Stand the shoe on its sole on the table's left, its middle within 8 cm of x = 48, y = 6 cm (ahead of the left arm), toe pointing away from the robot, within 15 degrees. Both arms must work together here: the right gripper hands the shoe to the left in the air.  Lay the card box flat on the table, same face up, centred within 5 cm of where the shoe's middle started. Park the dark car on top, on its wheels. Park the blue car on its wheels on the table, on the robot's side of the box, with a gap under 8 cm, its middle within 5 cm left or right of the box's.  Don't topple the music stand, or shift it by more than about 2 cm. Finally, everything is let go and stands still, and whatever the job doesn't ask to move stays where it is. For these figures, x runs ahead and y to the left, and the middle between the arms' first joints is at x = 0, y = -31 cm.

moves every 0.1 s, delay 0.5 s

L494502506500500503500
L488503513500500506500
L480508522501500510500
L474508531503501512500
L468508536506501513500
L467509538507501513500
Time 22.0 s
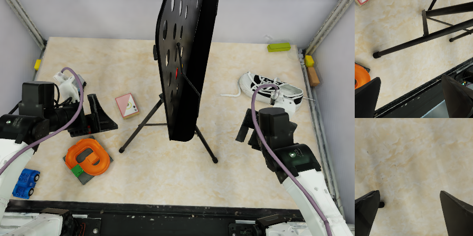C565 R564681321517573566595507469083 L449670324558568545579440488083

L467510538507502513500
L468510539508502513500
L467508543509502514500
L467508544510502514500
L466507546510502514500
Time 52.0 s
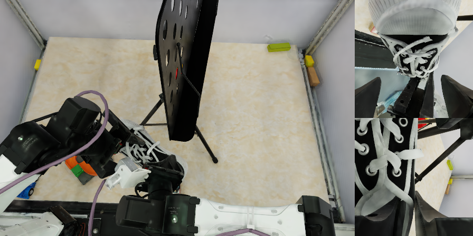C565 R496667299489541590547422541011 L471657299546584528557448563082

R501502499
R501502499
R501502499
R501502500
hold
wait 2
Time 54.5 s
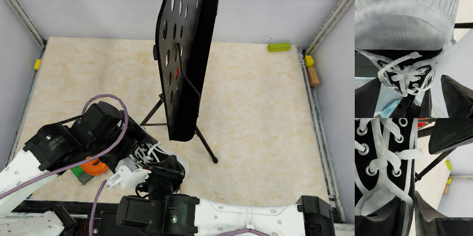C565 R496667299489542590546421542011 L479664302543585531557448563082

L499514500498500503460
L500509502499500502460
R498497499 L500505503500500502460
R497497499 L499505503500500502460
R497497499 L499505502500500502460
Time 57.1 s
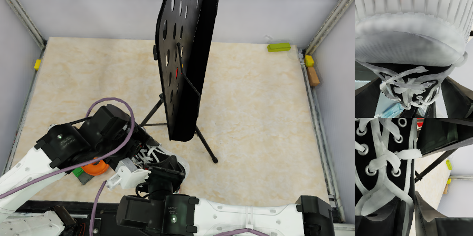C565 R495667298488542590546422543011 L479670302538588528559453565083

R504501501 L503496501
R504501501 L503498503
R504501501 L505501503
R504501501 L505501504
R504501501 L505502503
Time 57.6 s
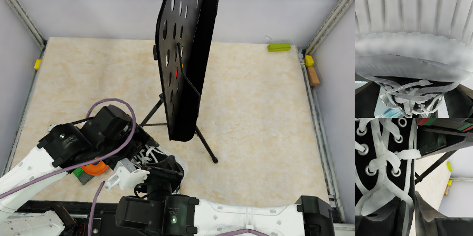C565 R495667298488542590546422543011 L479670302538588528559453565083

R503500501 L504501503
R502500501 L504501503
L503501503
L503501503
L503501502
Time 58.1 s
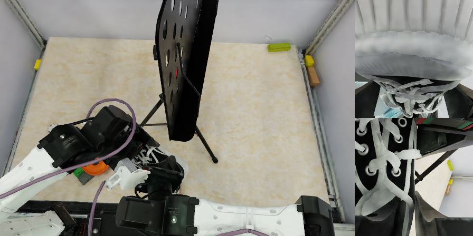C565 R496667298488542590546422542011 L480671302539588529559452565083

L502501502
L501500502
hold
hold
hold
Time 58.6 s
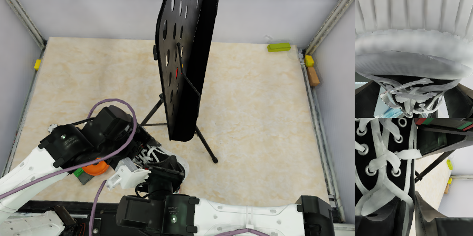C565 R496667299489542590546422542011 L480671303540587529559451565083

L500500501500500500460
L500500501500500500460
L500500501500500500460
L500500501500500500460
L500500501500500500460
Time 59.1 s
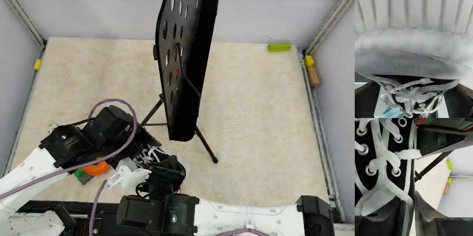C565 R496667299490542590545421542011 L481671303540587529559451564083

hold
hold
hold
hold
hold
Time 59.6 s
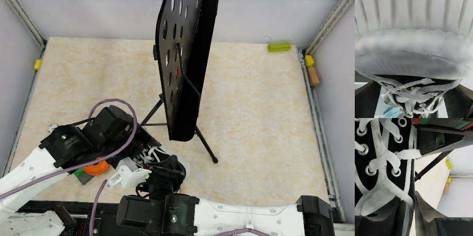C565 R497667299490542590545421542011 L481671303541587529559451564081

hold
R499499500500500501514
R500498501500500501513
R501497501500500502515
R507502500499500496500 L501496497
R513506495499500494505 L500494493
R514507490498499495500 L498495492
R514504483499499501507 L498495492
R515504480499499504505 L498495492
R517506478499500505510 L499495493
R516513477499499504507 L501495496
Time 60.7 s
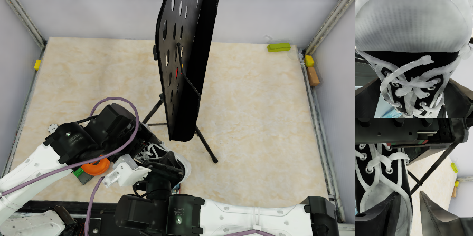C565 R493662299484537592558428539026 L481672305539587530558451565080

R515521479499499501521 L497496506500501498490
R514526481499499498516 L492499513500502499490
R513530489499499491539 L482502521499504500490
R512534495499499485529 L474504527499505501490
R516542500496501481521 L470504528498508503490
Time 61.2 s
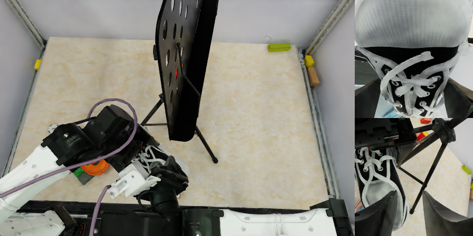C565 R493650290473526593579450537041 L479672304537588529559453566080

R520549501492503479500 L470503526497510504490
R519559502486506480500 L471498523497512503490
R517567502481509481500 L470493523497513502490
R512577502476510482500 L469492521498514503490
R515571502479507480500 L480493513497512501490
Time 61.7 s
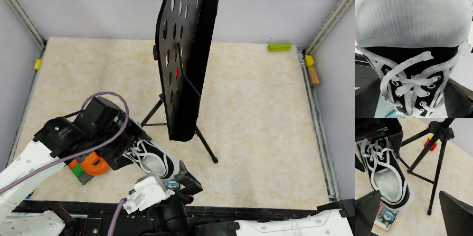C565 R493647286470521593587465535082 L470674311535589528560455566080

R517574501477508481500 L480495511497512502490
R518575500475509483500 L477496511497513504490
R518582501472511485500 L470496516497514506490
R521574499476508481500 L477497514498511504490
R524574496474508482500 L475500514499513507490
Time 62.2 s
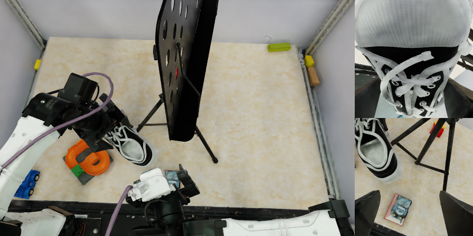C565 R492656287478532592593478530082 L456675321530592524569462562080

R527577494472508483500 L473502513499515509490
R530571495476506481500 L478501510499512508490
R532574493474508481500 L472503516501513510490
R531574489471508482500 L469505517501515511490
R531568489474506481500 L475503514500513509490
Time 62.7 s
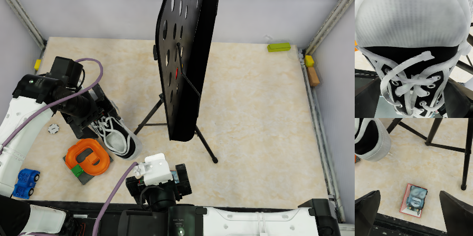C565 R489667289482546587597494523082 L447674327526594521578467553080

R533569488472508481500 L471506519501513510490
R534570485469508482500 L469509519500515510490
R534564484472506481500 L476507515500512508490
R535566486473506480500 L471509519499512508490
R536568485474504480500 L468511520498512508490
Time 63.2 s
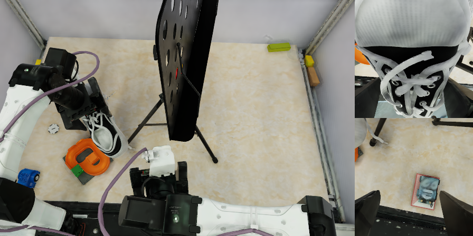C565 R488677291485560578599508513082 L438675334519596521589474538080

R537564485477503479500 L474507517498510506490
R539559484480501477500 L481506511498507504490
R537557483479501478500 L481507509497508504490
R537555483480500478500 L475509514496510505490
R539556484481500477500 L466513522495511506490
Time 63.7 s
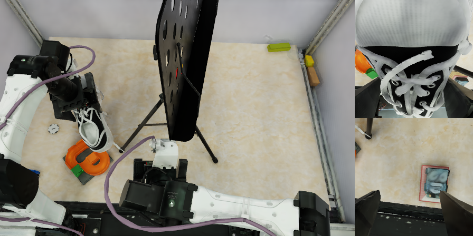C565 R487684292486571569599517503082 L429678340513597520595482524080

R541555484482499477500 L460518524494511507490
R541550483483499477500 L460523521492511508490
R542548483484499476500 L463524517491512508490
R542545483484499476500 L467523514491511507490
R542545482484498476500 L472528512489509506490
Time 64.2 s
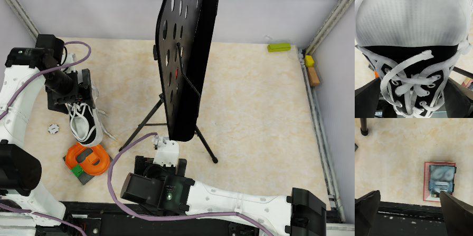C565 R486689293486575565598519498082 L422681347510598520598487514080

R542545482484498476500 L476533511488507505490
R542546482484498476500 L483529506489505503490
R540541483486498477500 L489528506490503502490
R535530483488498480500 L492524505491501501490
R528515485491498485500 L494522510493500501490
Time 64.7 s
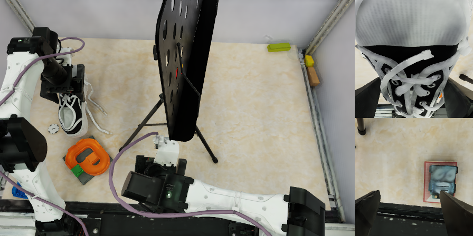C565 R486690293486576564598520498082 L410690358504599514600496503080

R522505489494498490500 L495525511494500501490
R518502493496498492500 L496528506493499501490
R515500496498499493500 L497529503492499501490
R511499498499500495500 L497523500493499501490
R507498500 L497520498494499501490
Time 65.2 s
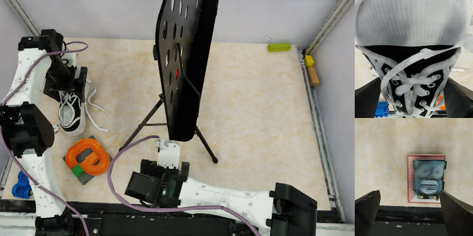C565 R492701289497584555600506496082 L407702366502600509600498498080

R502497501 L498513494494500501490
R499497502 L498508493494500501490
R497497502 L498507492494500501490
R497497502 L498507492494500501490
R497497502 L498506492494500501514
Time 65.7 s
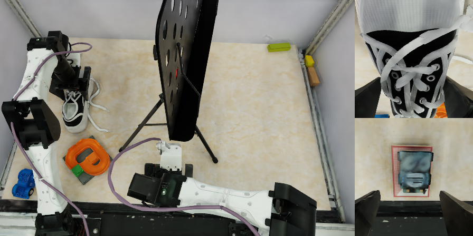C565 R497703287503586551600498498082 L406709370503600507600497499079

R497497502 L498505491494500501500
R497497502 L498504491495500501500
R497497502 L498504491495499501500
R497497502 L498492492499499501500
R497497502 L499476493503499501500
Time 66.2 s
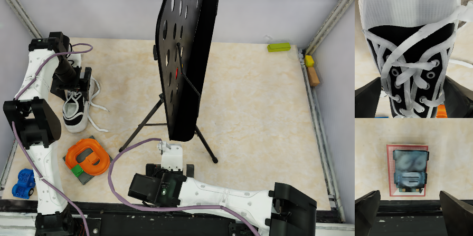C565 R497703287503586551600497498082 L406710371503600506600497499079

R497497502 L499474495504499501500
R497497502 L497461489506500501500
R497497502 L495451485508500502500
R498497502 L495451482508500501500
R499498501 L491459474507499501500
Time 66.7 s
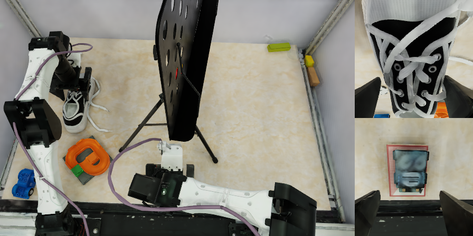C565 R497703287503586551600498498082 L406709370502600505600498499083

L488471466504499500500
L484484457
L483489458
L483491460504500500500
L484492461505501500500
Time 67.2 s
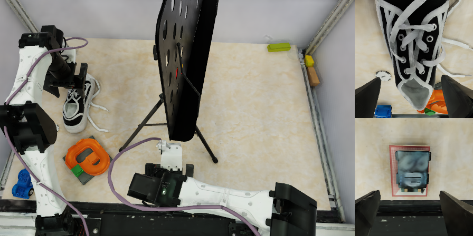C565 R496702288502586552600499498082 L406695366500599513600500498083

L484494462505502500500
L484497461504502500500
L484500461502503500500
L485503460501503499500
L485506460499505499500
